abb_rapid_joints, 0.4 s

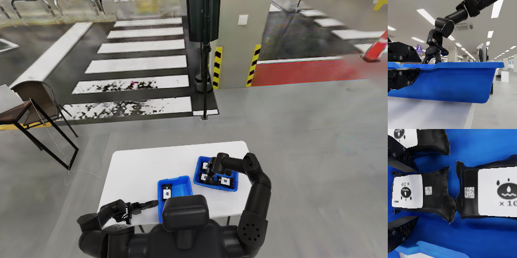R joints -87 -32 117 -76 121 -32 -32, 481 -134 29, -3 34 -94, -97 24 11, 79. L joints -32 53 -69 -56 -85 -41 77, 314 209 75, 20 -98 0, 0 0 -100, 10. Camera -94 -43 1268, 66 -2 -75, -6 -100 -2
T_ROB_R: MoveAbsJ [-86.9,-31.9,117.2,-76.2,120.6,-32.2,-32.0], vmax, fine, tool0;
T_ROB_R: g_MoveTo 79.4;
T_ROB_L: MoveAbsJ [-32.3,52.9,-69.3,-55.9,-85.2,-40.5,76.7], vmax, fine, tool0;
T_ROB_L: g_MoveTo 10.5;

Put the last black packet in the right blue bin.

T_ROB_R: MoveAbsJ [-94.0,-35.5,115.9,-84.3,118.1,-38.3,-32.5], vmax, fine, tool0;
T_ROB_R: g_MoveTo 84.0;
T_ROB_L: g_MoveTo 0.0;
